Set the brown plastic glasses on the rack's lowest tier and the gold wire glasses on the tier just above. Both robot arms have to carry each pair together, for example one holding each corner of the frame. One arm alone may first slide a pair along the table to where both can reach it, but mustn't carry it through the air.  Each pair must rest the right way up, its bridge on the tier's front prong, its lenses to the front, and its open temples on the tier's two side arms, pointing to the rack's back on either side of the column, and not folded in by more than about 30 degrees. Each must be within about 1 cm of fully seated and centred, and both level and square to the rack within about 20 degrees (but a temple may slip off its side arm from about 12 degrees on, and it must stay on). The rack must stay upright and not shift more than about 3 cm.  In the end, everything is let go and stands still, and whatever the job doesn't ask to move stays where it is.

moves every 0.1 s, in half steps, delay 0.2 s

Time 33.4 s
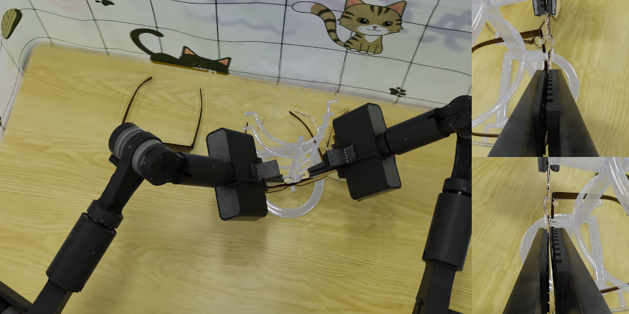C570 R536799352429571493481491598003e574762274 L521798349562576517518508402002e418773279

R497518507504500501500 L497518507504500501500e482504512
R498508502 L501510504e482502514
L496504503
hold
hold
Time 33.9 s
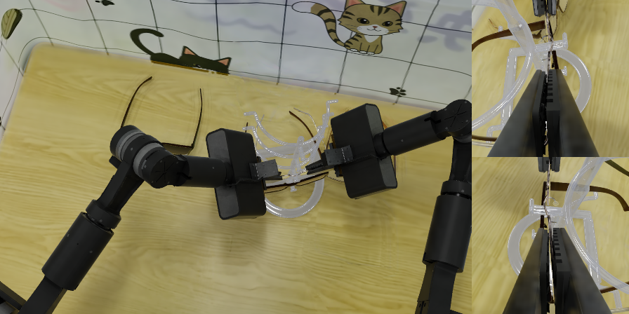C570 R536803354429570495481487597003e575762273 L521803351562576520517512402002e415774281

hold
R500500498500500500514 L502500500500500500514
R501500496500500500512 L501500496500500500512
R502494498 L497492496
R500486500 L495486497
R502476498 L489474496
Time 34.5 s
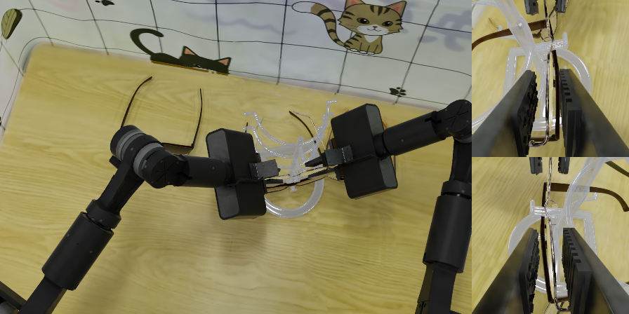C570 R536803354429570495481488597015e575762273 L521802351562576520517512402014e414774281

R503470495 L484466493e484500513
R508476490502508500505 L489472488502500500506e484502509
R511484483502518500505e502526459 L491480484502502502506
R511492473500518500506e502530449 L495486476500502500507
R514496469500516500505 L499490474502500500505
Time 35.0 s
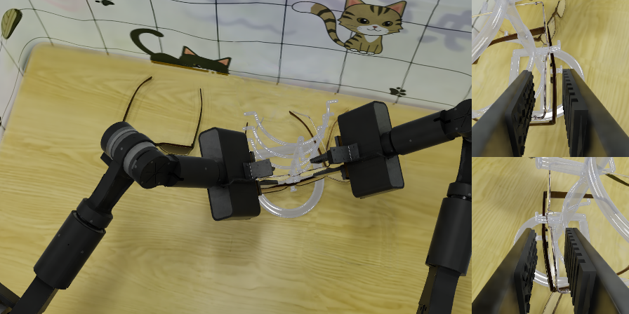C570 R537796353429570499486487598019e575764271 L518796349562576520517512402019e412774282

R512496469502514502505 L498494472502500500505
R508498468502512502500 L500496471
R505500473500510500500 L500498480
R504502479500506500500 L501498484
R502502489e507508484 L500500492
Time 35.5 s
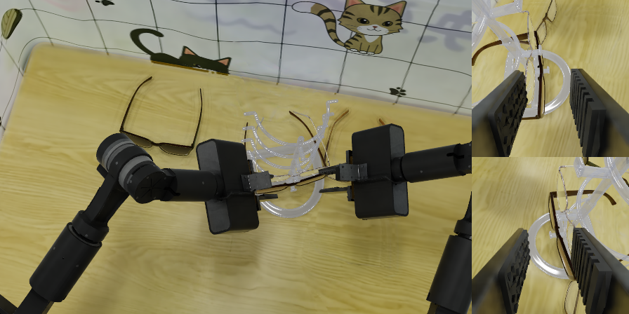C570 R541795346429570510500486599028e573770259 L517793343562575521517513402028e411775279

R501502496e511504494 Le495500507
hold
hold
hold
hold
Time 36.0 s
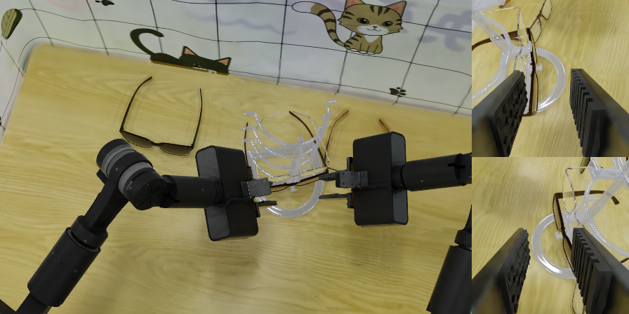C570 R540794343429569511502486599028e573771256 L517794340562576520517512402028e410776278

hold
hold
hold
hold
hold
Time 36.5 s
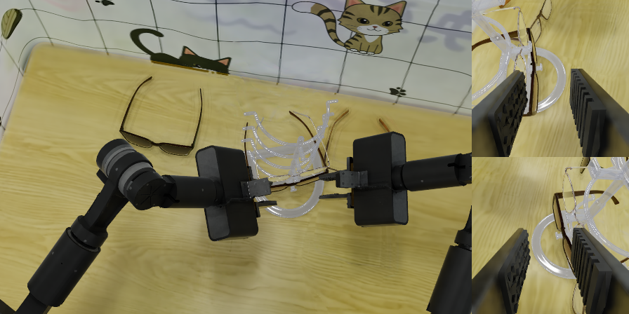C570 R540794343429569511502486599028e573771256 L517794340562576520517512402028e410776278

hold
hold
hold
hold
hold
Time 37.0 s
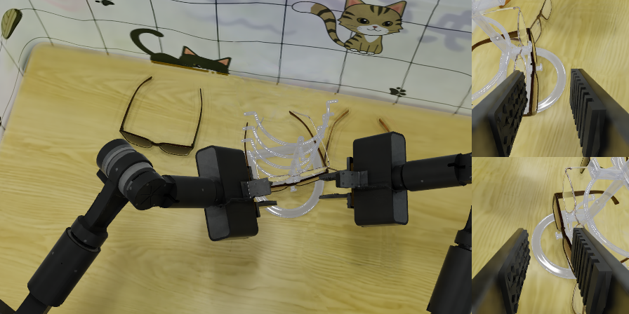C570 R540794343429569511502486599028e573771256 L517794340562576520517512402028e410776278

done
